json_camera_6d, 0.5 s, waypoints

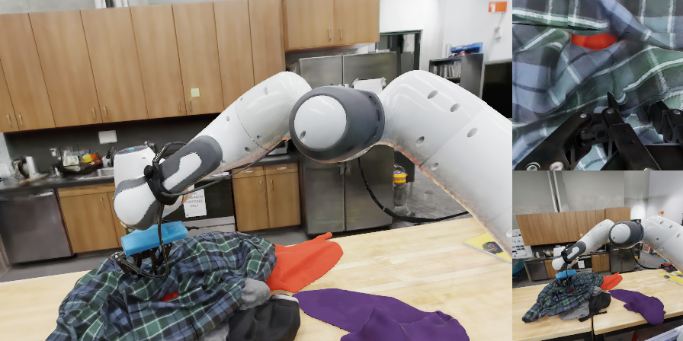R -278 275 796, -1 94 33, -82 18 -54, 35. Camera 594, -9 -96 -26
{"arm": {"position": [-0.278, 0.275, 0.796], "rotation": [0.568, 0.274, -0.776, -0.823, 0.179, -0.539], "gripper": 0.035}}

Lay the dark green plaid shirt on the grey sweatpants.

{"arm": {"position": [-0.279, 0.286, 0.803], "rotation": [0.567, 0.284, -0.773, -0.823, 0.167, -0.543], "gripper": 0.066}}
